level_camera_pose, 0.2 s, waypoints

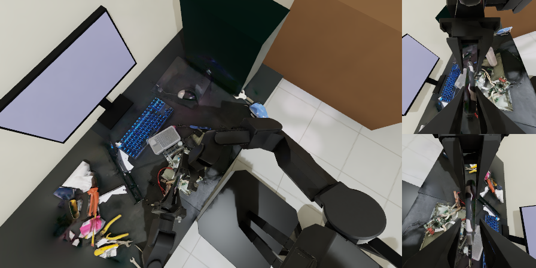R -79 708 4, -62 66 -43, -79 -50 35, 35. L -101 702 -51, 16 38 91, 78 51 -36, 21. Camera 961, 0 97 24, 100 0 0
R480677251438566457421450535035 L475675237516538591578551464021

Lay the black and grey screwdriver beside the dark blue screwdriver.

R480677251438566457421450536038 L475675237516538591578551464000
